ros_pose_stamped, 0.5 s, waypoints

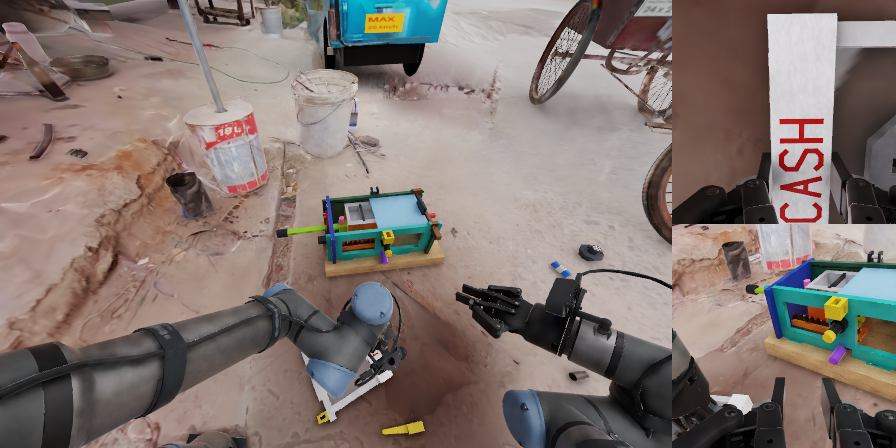R 338 -255 252, 60 70 -39, 70 -70 -17, 27. L 285 -54 28, 3 -4 -100, -51 86 -5, 39. Camera 94 4 750, 66 6 -75, 6 -100 -3
right_pose: {position: {x: 0.3381, y: -0.2548, z: 0.2518}, orientation: {x: -0.786, y: -0.276, z: -0.480, w: 0.275}}
right_gripper: {position: 0.0267}
left_pose: {position: {x: 0.2848, y: -0.0540, z: 0.0284}, orientation: {x: -0.265, y: 0.964, z: -0.025, w: 0.008}}
left_gripper: {position: 0.0390}

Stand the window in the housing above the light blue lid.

right_pose: {position: {x: 0.3668, y: -0.2330, z: 0.2718}, orientation: {x: -0.786, y: -0.276, z: -0.480, w: 0.275}}
right_gripper: {position: 0.0524}
left_pose: {position: {x: 0.2848, y: -0.0540, z: 0.0634}, orientation: {x: -0.267, y: 0.963, z: -0.027, w: 0.011}}
left_gripper: {position: 0.0000}
